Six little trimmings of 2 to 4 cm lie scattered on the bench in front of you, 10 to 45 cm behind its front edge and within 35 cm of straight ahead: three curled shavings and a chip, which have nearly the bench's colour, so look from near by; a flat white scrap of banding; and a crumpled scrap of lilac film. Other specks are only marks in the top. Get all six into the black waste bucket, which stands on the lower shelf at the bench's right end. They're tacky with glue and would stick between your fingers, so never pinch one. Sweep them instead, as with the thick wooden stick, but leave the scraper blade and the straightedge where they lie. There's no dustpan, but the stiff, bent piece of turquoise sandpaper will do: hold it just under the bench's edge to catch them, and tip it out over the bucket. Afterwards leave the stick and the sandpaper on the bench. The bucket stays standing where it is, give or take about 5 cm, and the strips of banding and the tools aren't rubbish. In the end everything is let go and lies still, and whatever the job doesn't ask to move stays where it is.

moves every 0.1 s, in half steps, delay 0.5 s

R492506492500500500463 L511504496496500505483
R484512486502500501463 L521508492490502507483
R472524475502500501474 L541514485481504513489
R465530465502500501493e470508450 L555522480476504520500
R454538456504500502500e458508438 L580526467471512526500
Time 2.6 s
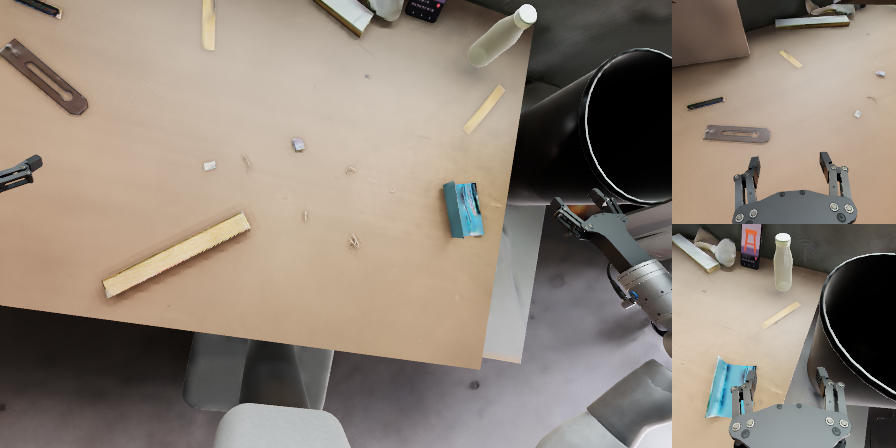C578 R632628265483558580598500521072e598613149 L416635280546559567583498444072e404609160

R449546447 L595530459466516529500
R444550445504500502500 L601530448470520528500
R445548445 L598532441475524526500
R468532464 L562518464485516515500
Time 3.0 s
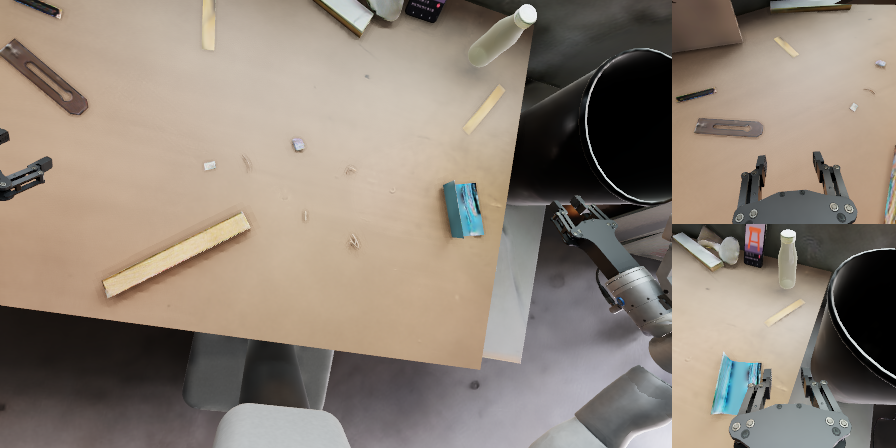C578 R627632261483556581598500520036e593615143 L422638277541570558583498444057e401607163

R467530466502502501500 L549524454483516519500e420372578
R458536457 L566532435483524523500e442386597
R445548445503500503500 L585540411483534523500e467414599
R446546448 L584538408487538520500e492450593
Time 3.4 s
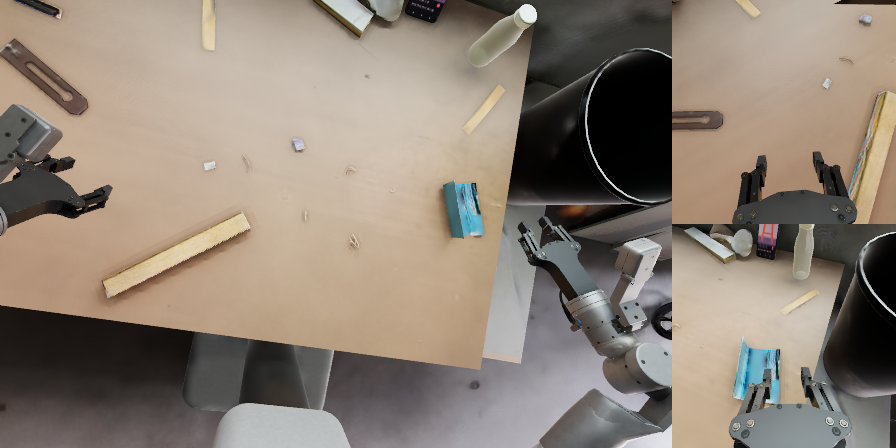C578 R616641251483554583598500521036e582616133 L442644268533586538575500434057e392599173

R454540456502502501500 L575530424490534513500
R461532463502500501500 L567522438493530510500
R472522475e483482469 L550514456495522507500
R482516481e497482472 L534508473498516505500
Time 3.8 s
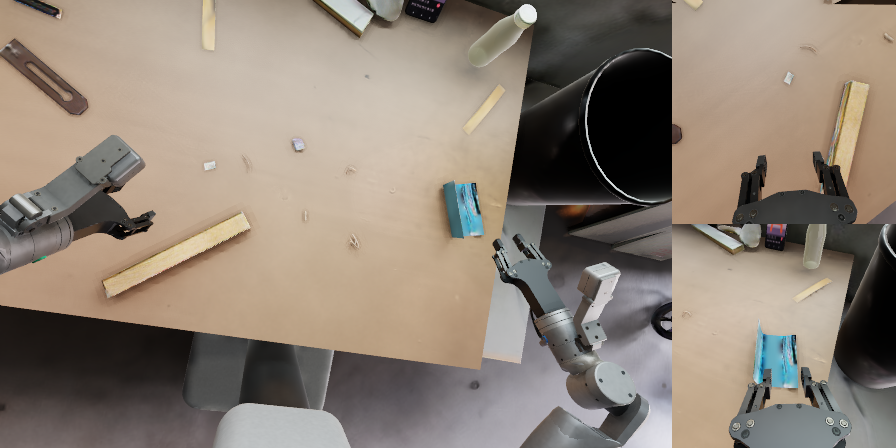C578 R608647243483552584598499520036e571616125 L455650257527593524565501424057e382583186

R490510489 L515502491501508503500
R495504498 L505500498
hold
hold
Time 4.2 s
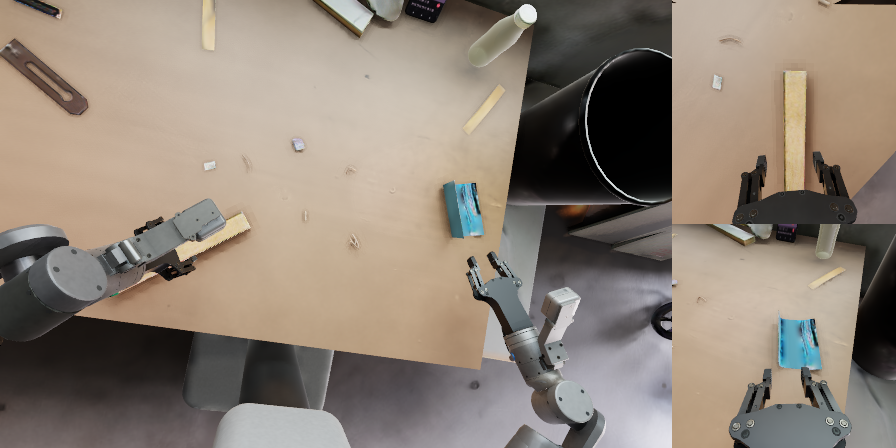C578 R601653236483550585598500519036e563613118 L468655243524596513549499413057e383578200

hold
hold
R495512517502502501500 L493512501
R491522535502504501500 L484524502
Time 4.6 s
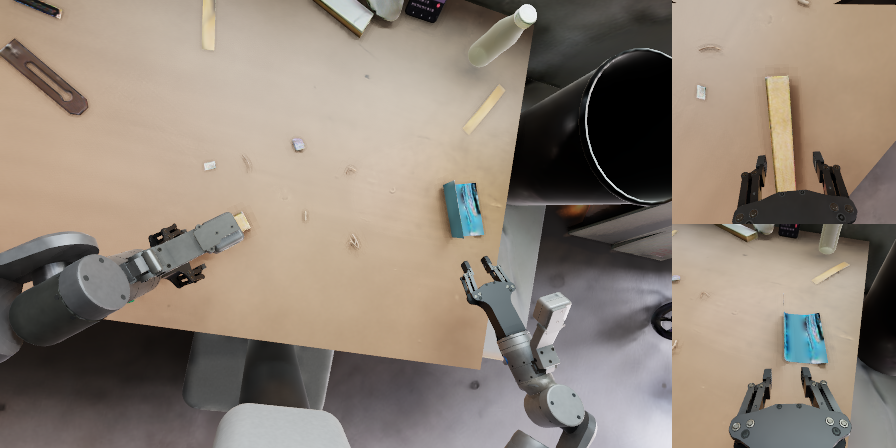C578 R600654235483550585598500520036e562612116 L469656242523597512546500411057e384577205

R487530549500504500500 L473540497
R487532553500504500500 L469548495
R486528551e519514526 L473546492
R489526545e524512524 L480542491
R492524538 L486536492
R494520534 L489532491e501496507
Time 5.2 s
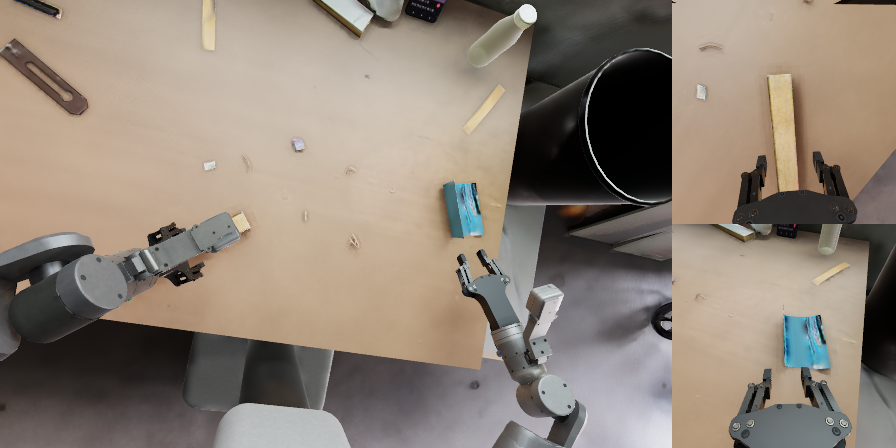C578 R599658241485550585598499518036e563614119 L467659242524596513545501411057e383576204

R496510520 L494520493e501494507
R499504506 L495506502
L498500504
hold
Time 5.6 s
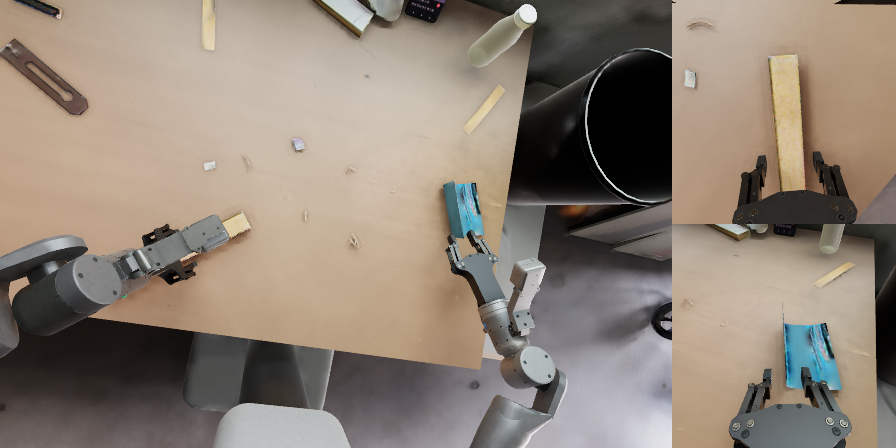C578 R597664250486550585599500517036e565617125 L464667242523596513546501411057e382575203

hold
hold
R500500500500502500464 L497502501500500500460
R500500500500502500464 L497502501500500500460
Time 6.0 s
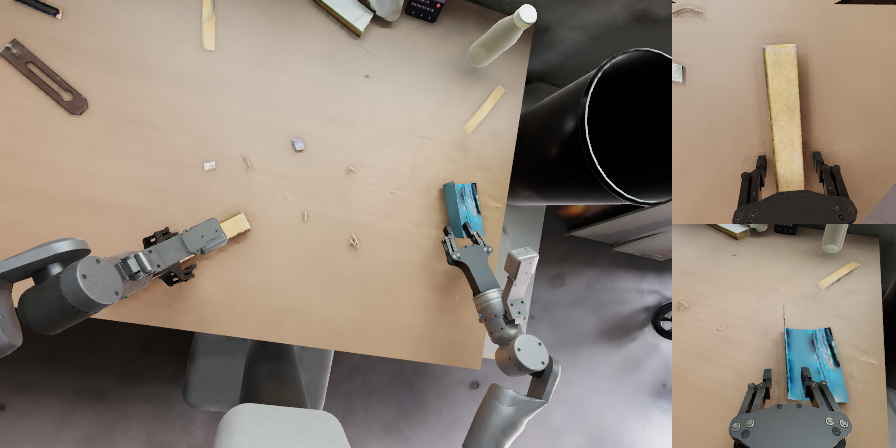C578 R596665252486550585599500517036e566618127 L463669241523597512546500411057e382574203

R498500499499500502476 L500500500500500500460
L500500500500500500469
L500500500500500500468
L500500500500500500468
hold
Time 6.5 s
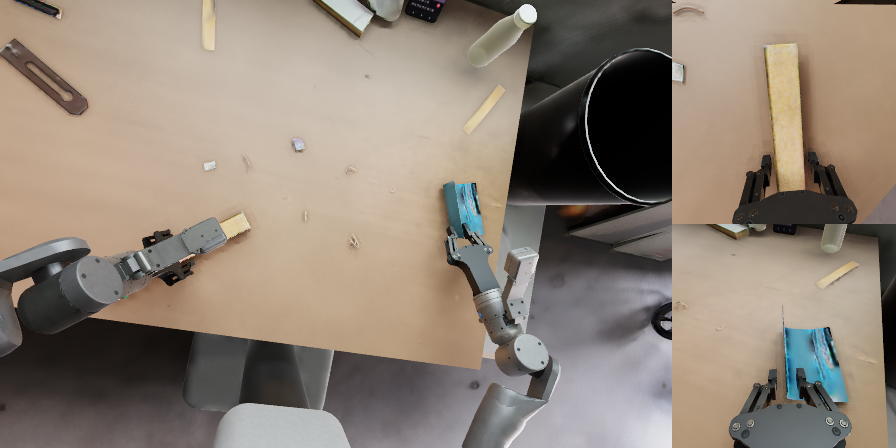C578 R597665252486550586599500516004e566618127 L463670241523597512546500411032e382574203

R501478498 L500478504
R500456496 L501456507500498500490
R489448465503492499499 L506464555500484500490
R477456433503484499499 L510484596502470501490
R470478399499480497499 L514494626504462500490
R464488384499478497499 L514498626503462499490
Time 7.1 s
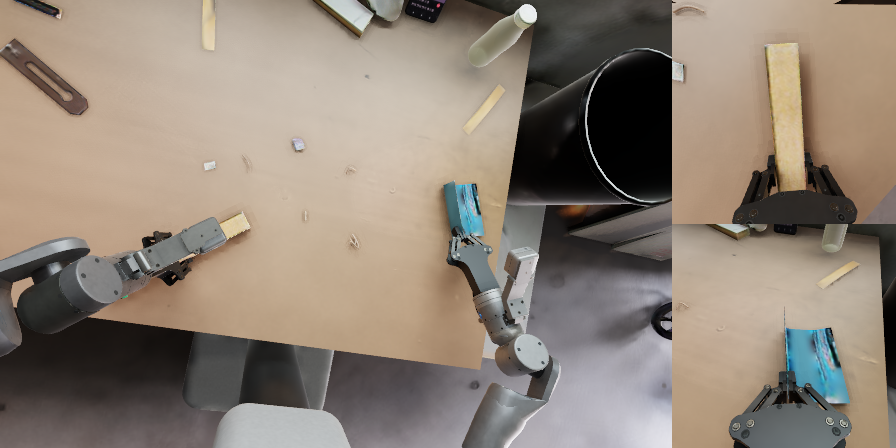C578 R596664252486551585599501516001e566617126 L462669241523597511546500411032e383575204

R462496372498476499499e494426414 L513498628503462499490
R462496372498476499499e493422421 L513498628503460499490e553538558
R462498372496476498499 L513498628501460498490e557524564
R462496374496476498499 L510498631502460501490
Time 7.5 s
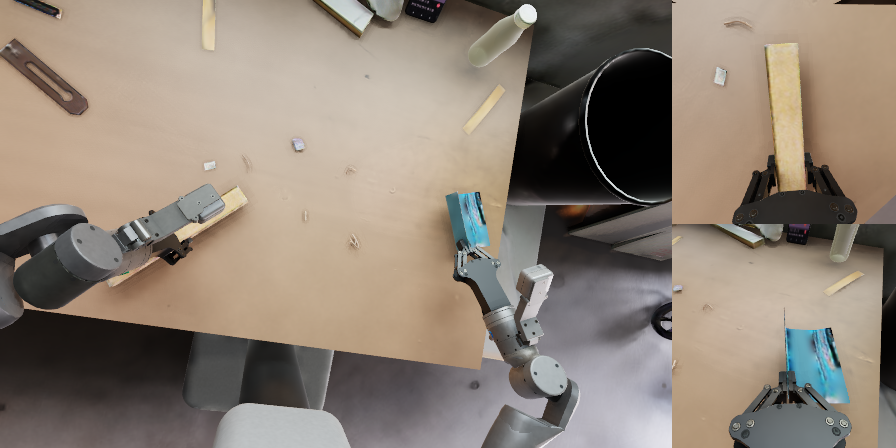C578 R592655241478549584597500526001e565611117 L464664255520597515561500421032e386580208

R462496374498476499499 L512500617503464499490
R462496374498476499499 L513502604503468499490
R466498383496480500499e513408455 L510516561500480500490e535492539
R470498390497482501499e521408461 L512528523501492498490e514484524
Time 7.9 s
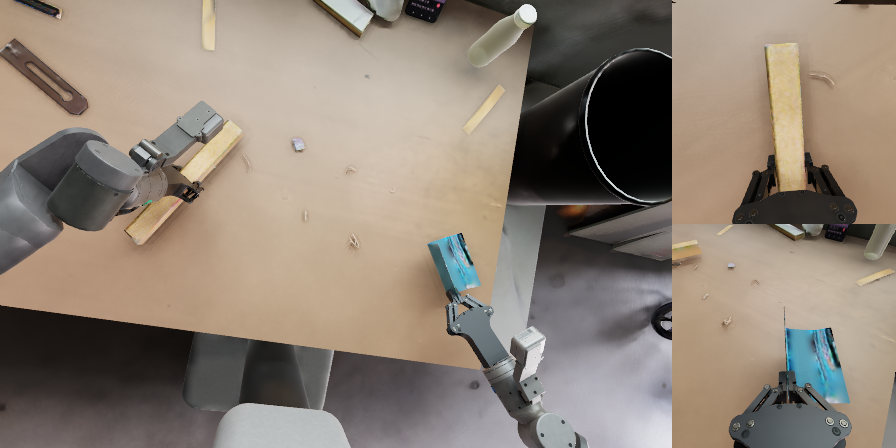C578 R583653216463549579591500543001e563598102 L466665280515597520581500441032e397590218

R472502415496484500499 L502522501
R482502442496490500499 L497508501
R492498474
R498500490e508488497 Le497488507
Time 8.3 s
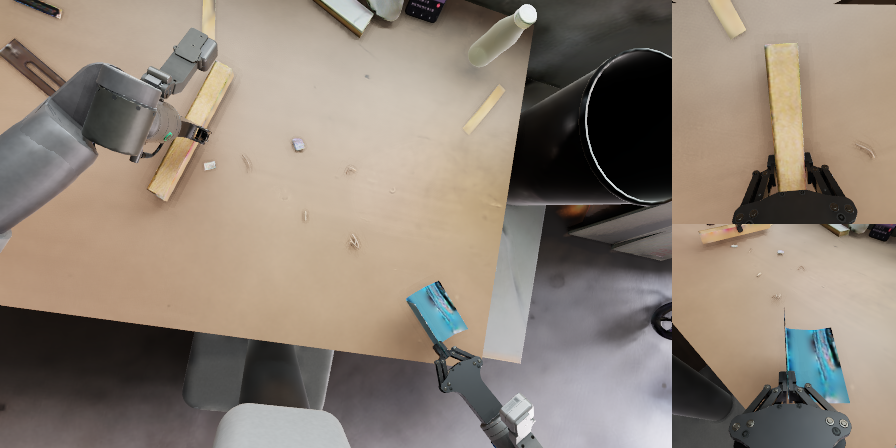C578 R576651193451549572582499557001e561584093 L469666299511597524591500460032e407593227

Re510494498 Le498488505
hold
hold
hold
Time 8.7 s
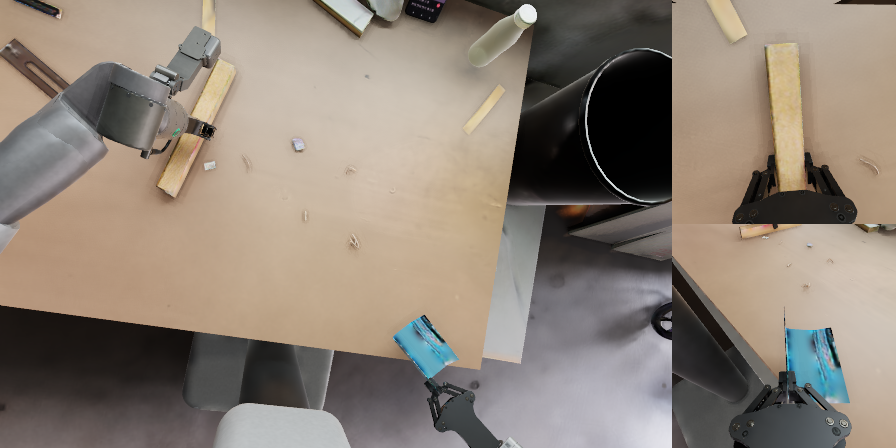C578 R572651180445550567577500563001e563574089 L469669300510597524592500460032e408591229

hold
hold
hold
hold
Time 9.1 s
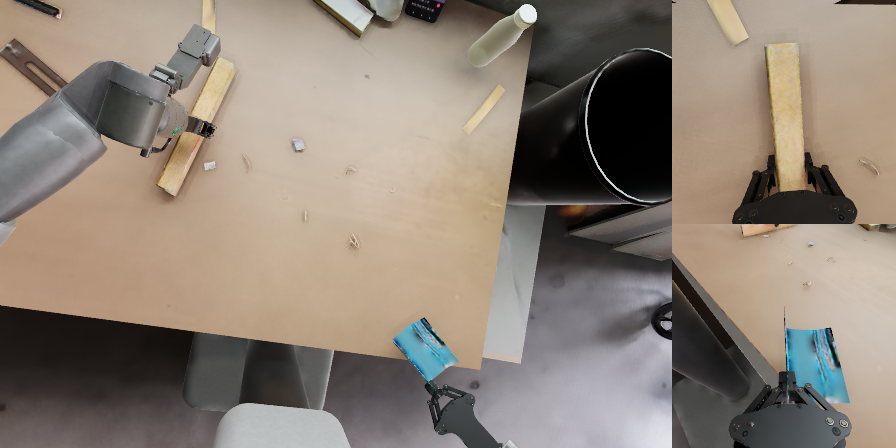C578 R572651180446551567577500563001e563573089 L469669300511596524592500460032e408590230

L519502491500500500514
L541504481
L574504467
L592506455498502499491
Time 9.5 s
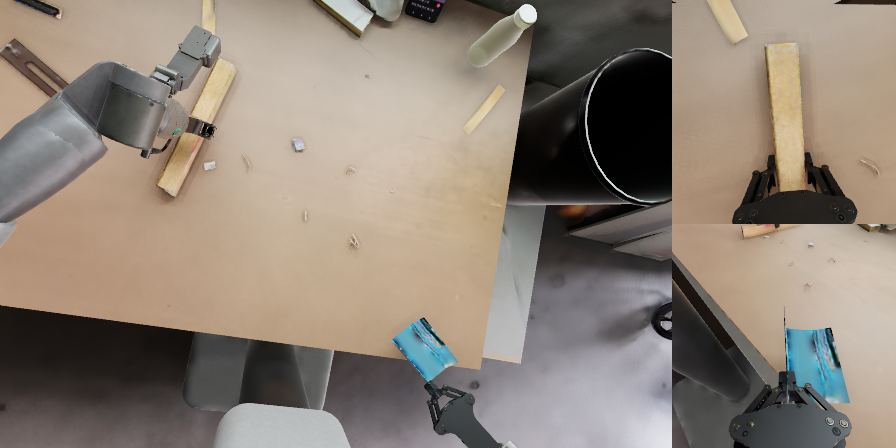C578 R572651180445550567577500563001e563573089 L469669300510597524592500460032e409590230

L601504450498504499488e546514520
L601504450498504499491e549510522
L598500456
L601500455
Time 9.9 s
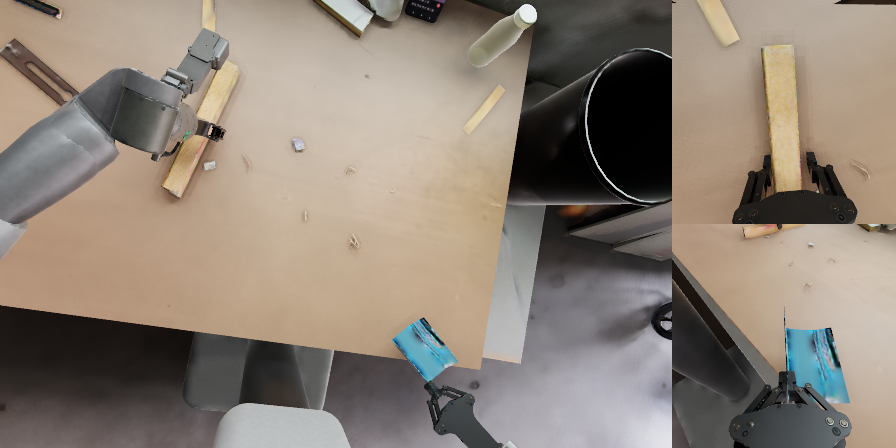C578 R572651180445550567577500563001e563573089 L476669297510596525592501461044e412591231

L601500455
L599500454
L597502453
L600502452e574496520
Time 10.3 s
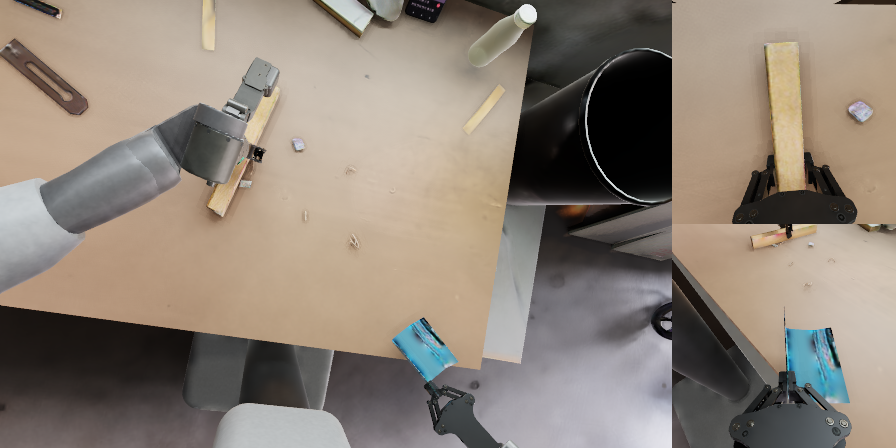C578 R572651180445550567577500563001e563573089 L495670288510597524592500460034e421595235

L599502454e576488520
L596498461
L595500457
L597502453
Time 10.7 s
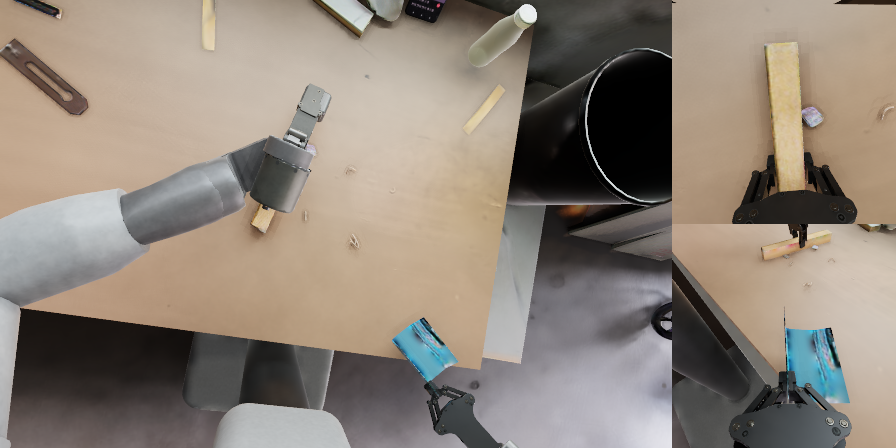C578 R572651180445550567577500563001e563573089 L515669280510597524592500460033e435598237

L588502460e582480503
L580502463e575472504
L570498474
L573500469
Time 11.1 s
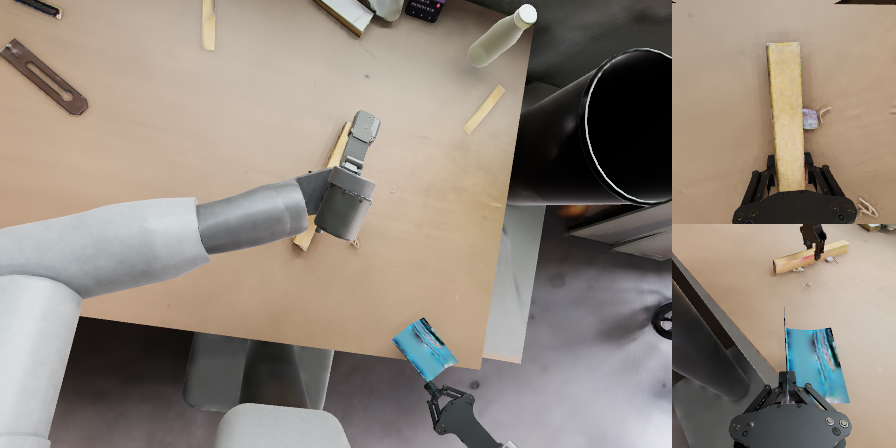C578 R572651180445550567577500563001e563573089 L534670271511597523592500460033e451597239

L558500473
L544500480e544480495
L519502491e521482503
L506498501
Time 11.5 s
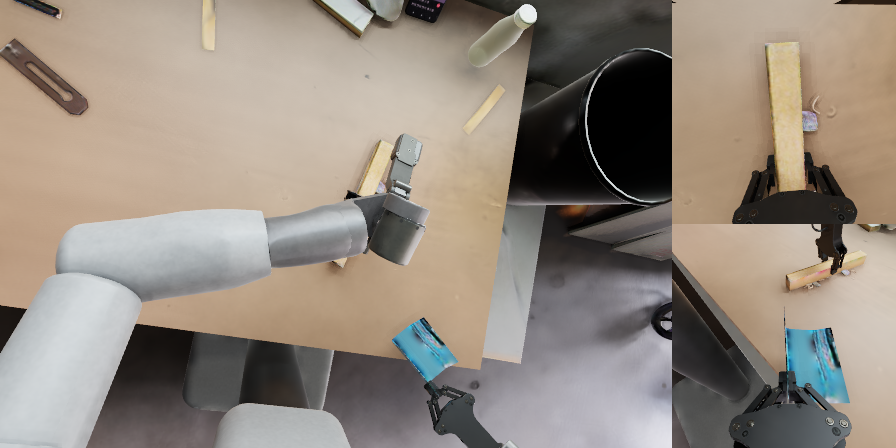C578 R572651180445550567577500563001e563573089 L551670264511597523591500460033e466595238

hold
hold
hold
R498500495500494500499 L492486503500502500466
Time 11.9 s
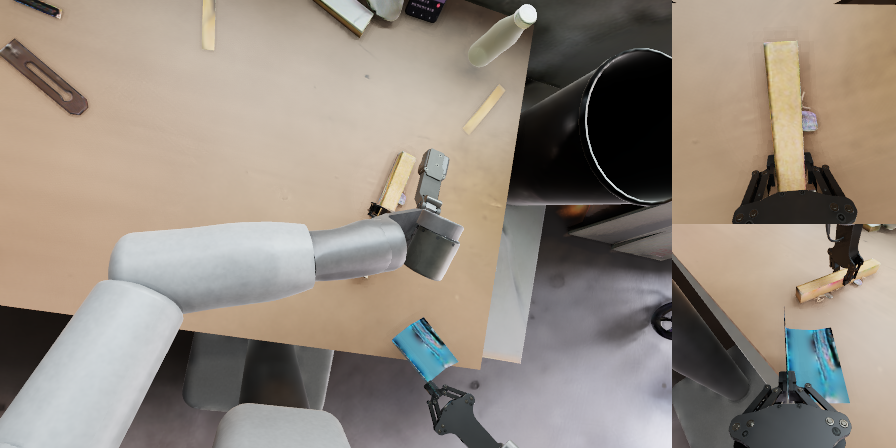C578 R572651180445550567577500563001e563573089 L560670260511597523591499459033e475593237

R495502487500488500499 L487472505500502500466
R488504473500474500499 L489464515500512500468
R483504464500466500499e569482506 L496462518500524500468
R480506452500454500499e593472512 L500476530503538499468e483462528
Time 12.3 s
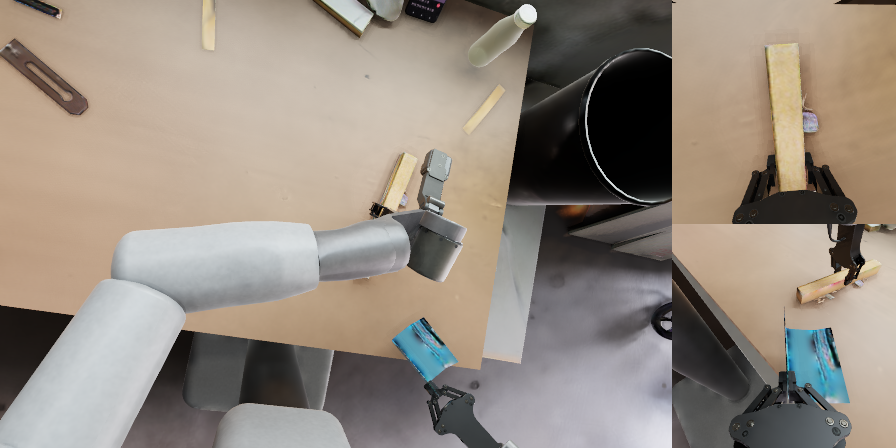C578 R572651180445550567577500563001e564573089 L560670260511597523591500459033e475592237

R472510435497444501499 L502490536501548498490e484462526
R472514435498444499499 L493498545502552501490
R473516442500448500499e587484532 L492500547502554501490
R478540460500460500499e582498538 L493500545502556501490
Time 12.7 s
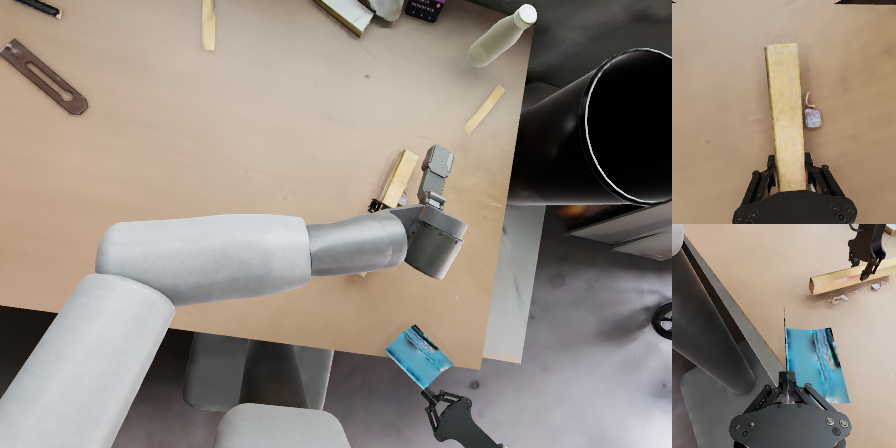C578 R570651176435550558566499575001e571572090 L557664262512597522588500452032e472589240

R480564467497470501499 L491500544501554503490
R483578490499488502499 L491500544501554503490
R487584505e526552535 L493500545501556503490e531426509
R484560532e534536537 L492500547503558503490e539432502
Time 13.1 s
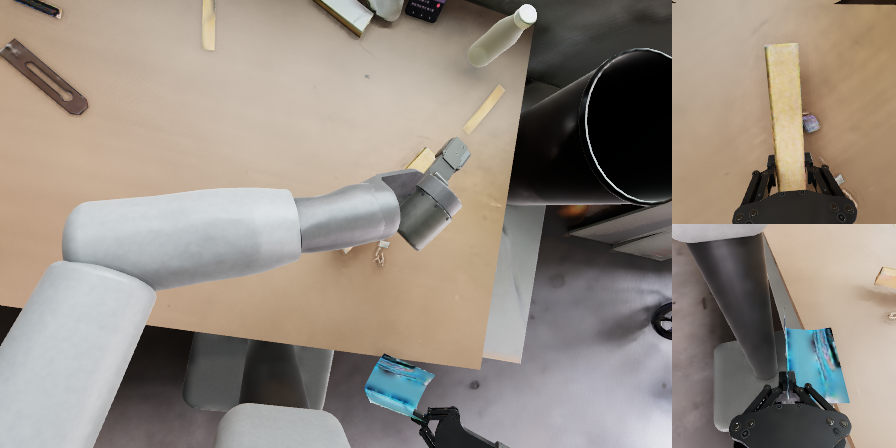C578 R564654164419550530533499594001e586570094 L559663269521596516563499422032e470582244

R482534547 L487498553505560504490e542450494
R484514552 L486506546505550504490
R487504545 L489514535503538503490
R493500525e524498519 L497528507498516499490
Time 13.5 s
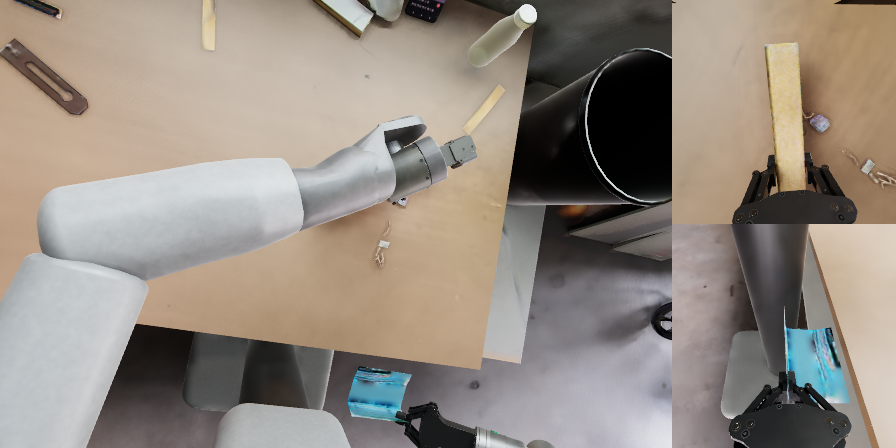C578 R560669160416550520522500597001e596575100 L559664275526596506530497405032e472574246

R498500510e526490516 L506540485493502497490
R499500497 L502526490
L505510489
L504502495
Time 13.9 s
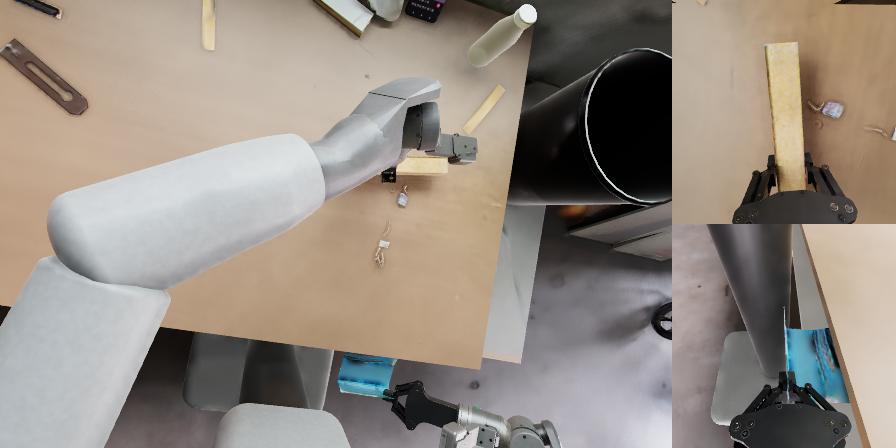C578 R557673168415550519522501598001e600580105 L556664285524597501494503400032e477570245

L502502495
L502502495e501492503
Le501490503
Le501490503
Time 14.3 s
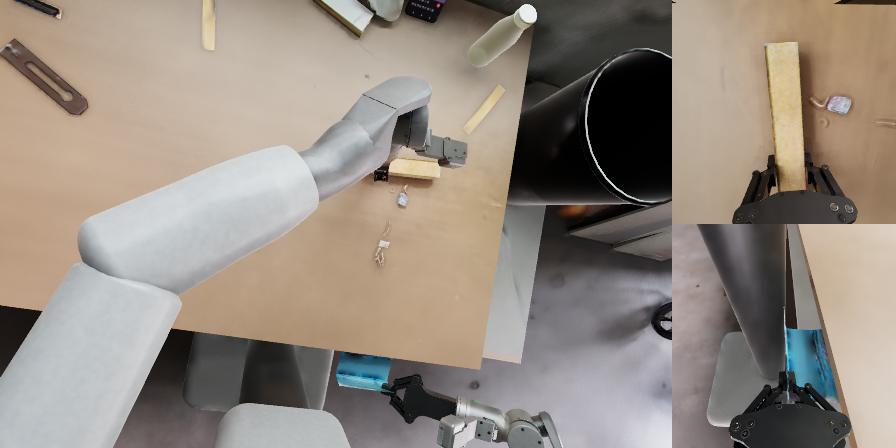C578 R557673169415550519522500598001e602580107 L557669283526597499493500400032e478578243

Le501490503
Le501490503
Le500488504
Le500488504
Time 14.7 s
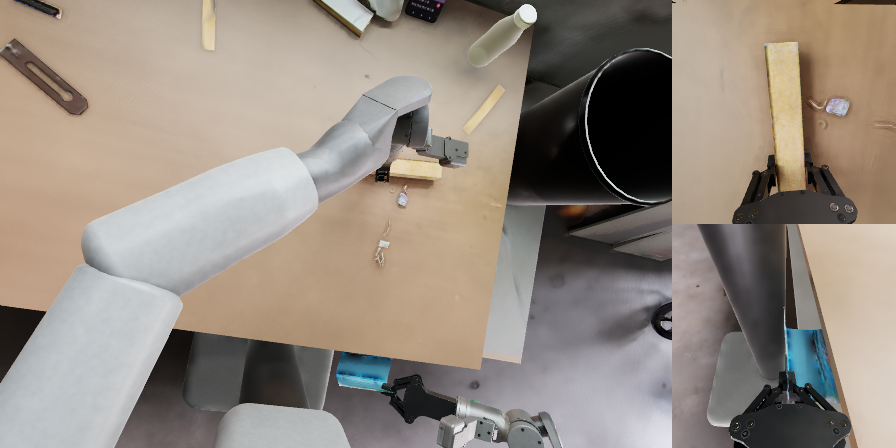C578 R557673169415550519522500598001e602580107 L557669283526596498493500400032e478579243

L499502478500502500514
L498506455
L496504420500504500500
L493502396498506499491
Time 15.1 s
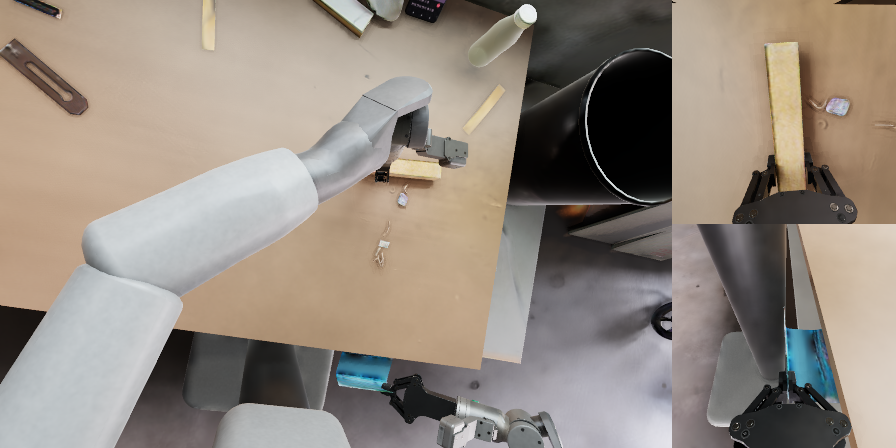C578 R557673170415550519522500598001e602580107 L557669283526597498494500400032e477579243

L494500384496508498488
L492500385498508499491
L492500385498508499500
L491502382496508498500
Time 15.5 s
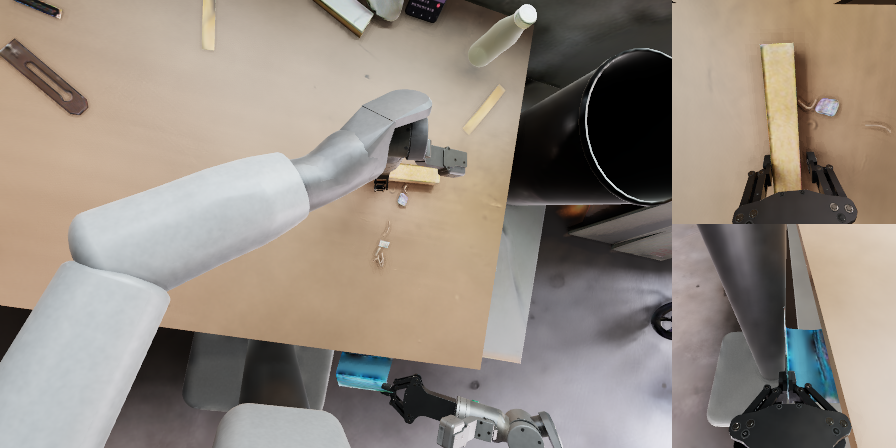C578 R557673170415550519522500598001e602580107 L556670276525597500493501400044e472582244

L487502385496508498500
L485500384498506499500
L481500393502508501500
L479500399503510499500
